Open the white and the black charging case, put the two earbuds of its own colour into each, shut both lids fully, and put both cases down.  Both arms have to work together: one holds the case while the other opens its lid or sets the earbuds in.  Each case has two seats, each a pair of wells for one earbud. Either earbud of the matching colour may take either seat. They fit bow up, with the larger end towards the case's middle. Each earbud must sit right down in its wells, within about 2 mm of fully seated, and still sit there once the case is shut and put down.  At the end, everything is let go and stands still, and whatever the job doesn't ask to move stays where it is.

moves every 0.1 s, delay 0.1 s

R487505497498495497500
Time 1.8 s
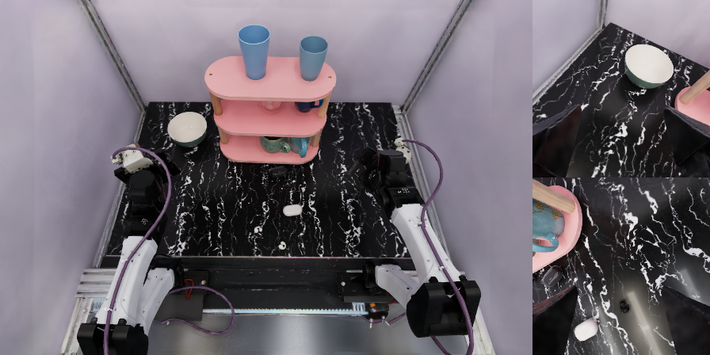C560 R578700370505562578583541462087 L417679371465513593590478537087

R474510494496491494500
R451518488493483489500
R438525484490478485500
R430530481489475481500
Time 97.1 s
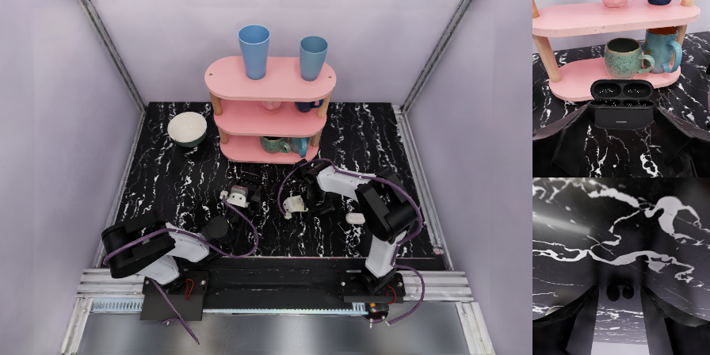C560 R552742359509600502466501594044 L488698361529487595596500471068

R500498499499501500474
R500498500499502500474
R500498500500502500481
R500498500500502500493
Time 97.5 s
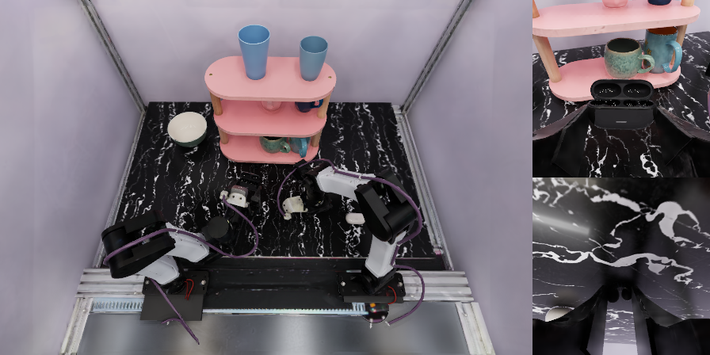C560 R552742359509600502465501594026 L488698361529487595596500471068

R500498501500501500493
R499498501500501500493
R501483501
R502468502
R512450507502510501490
R522437512504519502490
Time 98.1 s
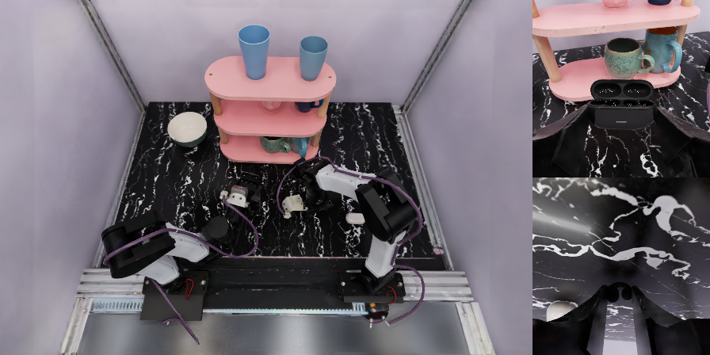C560 R552738360509600501466502594026 L488698361529487595596500471068

R541428516507535502490 L513500507
R557426517509547502490 L526500515
R566429507509555502490 L549500529
R568431496508558501490 L562500537
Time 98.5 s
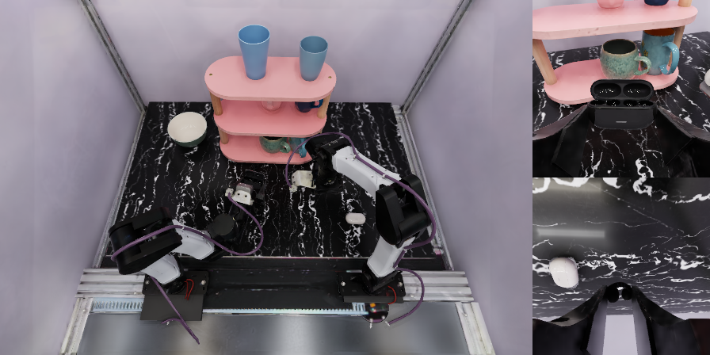C560 R565718368507599508504492600025 L495698365529488595596501471068

R556437487509559502490 L575502536
R545441484510559502490 L581507531
R527452484510560503490 L584518513
R515460486511561503490 L586527496498500502490
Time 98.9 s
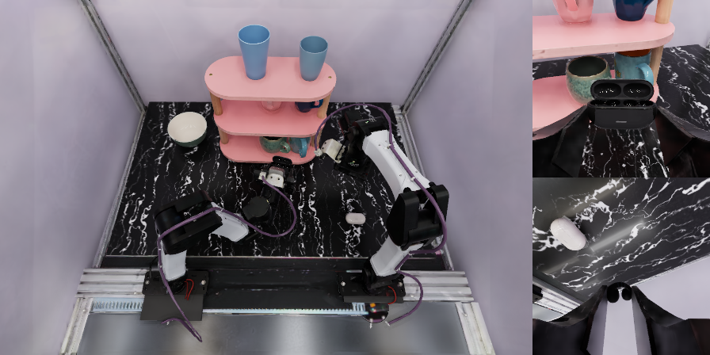C560 R580701367511599511556485581025 L520697378528484595596497471068

R498470490512563504490 L581534476497500503490
R485479494512564504490 L573536467497499503490
R469489499513565505490 L552529471498497503490
R456497504514565505490 L538522478498495503490
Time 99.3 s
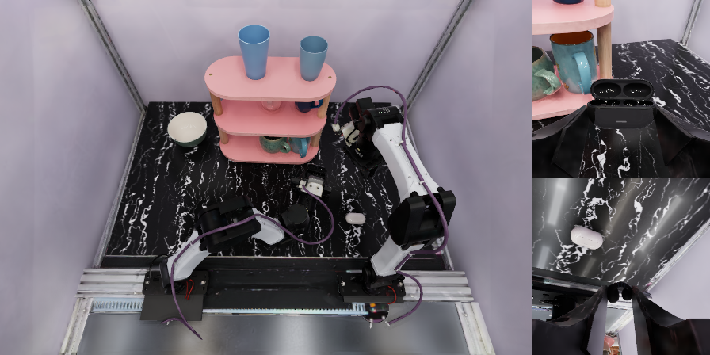C560 R578693366515598515592481535025 L547707369532485594594496467068

R447503507515563506490 L517514488499495504490
R445503510517562507490 L504509495499495504490
R458508511516553506490 L497506497499496504490
R470512510514543505490 L497506497499497504490
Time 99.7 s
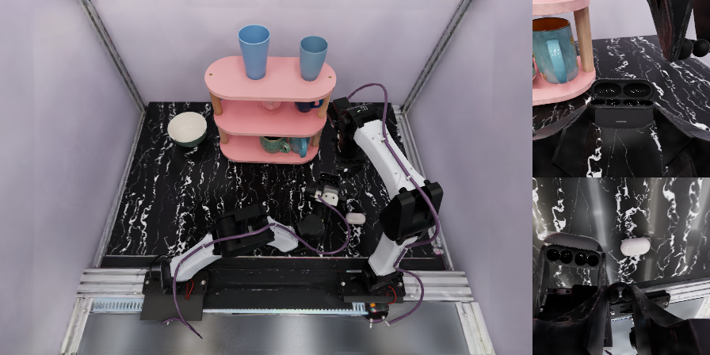C560 R561695366518597516597485482025 L552709367530485594595495469068

R484520508510529503490 L498505497499498504490
R493528507508518501490 L499505496499499504490
R498522506506510500490 L500505497499499504490
R499510508507505500490 L500504497
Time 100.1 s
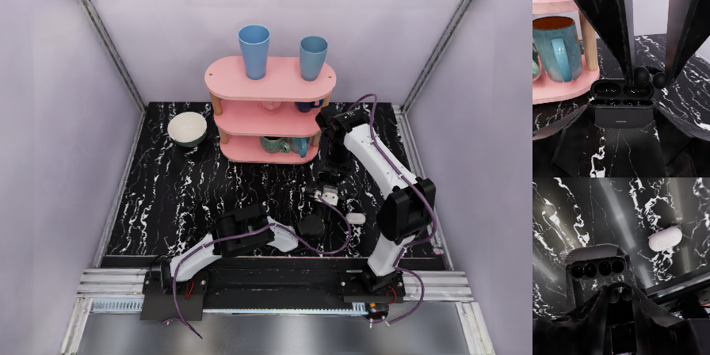C560 R557703365521597513591486461025 L552709367528486595596497471068

R499498511508503501490 L500503499
R500496509508502500490 L501501498
R501496507506501500490 L501500498
R501496506506501499490
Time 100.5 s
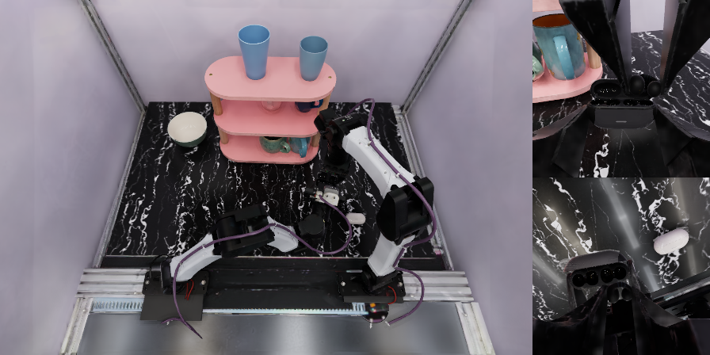C560 R557704367520597516590488458025 L551710367528488595596499472068

R501495504505500499490
R501495502504500500490
R501496501
R501498500
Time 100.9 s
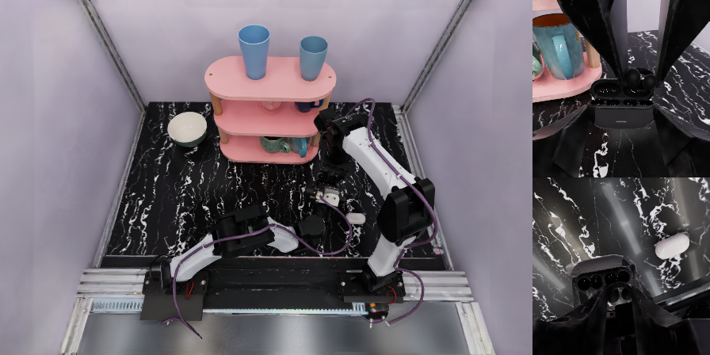C560 R557703368521596520590489458025 L551710366528488595596499472068

hold
hold
hold
hold
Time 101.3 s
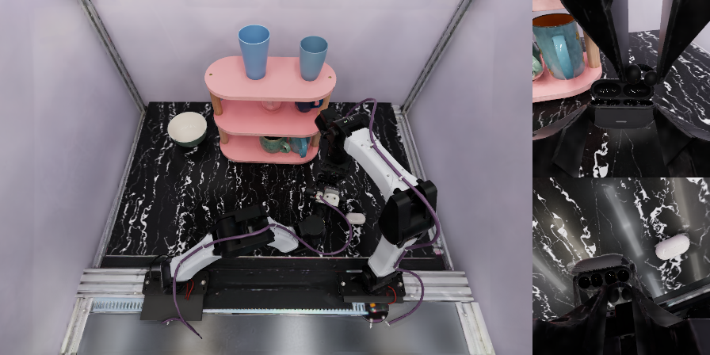C560 R557702368520596521590490458025 L551710366528488595596499472068

hold
R500506501
R500511501499500499490
R499513502
R499513503
R499511504
R499511503
